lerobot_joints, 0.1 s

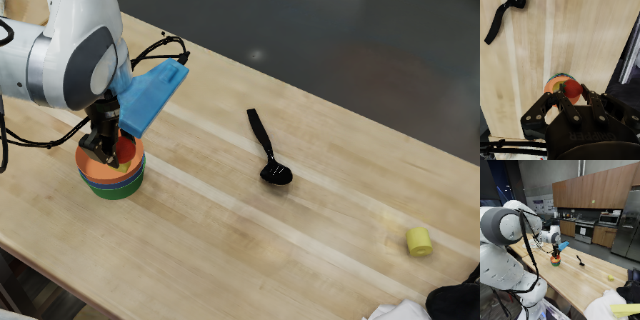R joints 7 -21 1 -151 1 132 -79, 399 55 129, 1 0 -100, -100 6 -1, 47. Camera -100 -360 897, 57 23 -79, 38 -93 0
{"j1.pos": 6.8, "j2.pos": -20.5, "j3.pos": 1.0, "j4.pos": -151.4, "j5.pos": 0.6, "j6.pos": 131.9, "j7.pos": -79.1, "grip.pos": 53}

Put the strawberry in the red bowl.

{"j1.pos": 12.0, "j2.pos": -16.9, "j3.pos": 0.6, "j4.pos": -148.5, "j5.pos": 0.6, "j6.pos": 131.9, "j7.pos": -94.5, "grip.pos": 8}
